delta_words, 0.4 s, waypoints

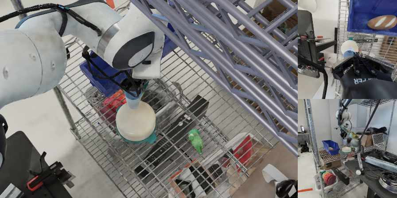R -28 969 519, -10 99 -8, 66 13 74, 4. Camera 1140, 0 89 45, 100 0 0

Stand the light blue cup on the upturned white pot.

R right 6 down 28 near 18 tipaway 1 tipright 2 close 4
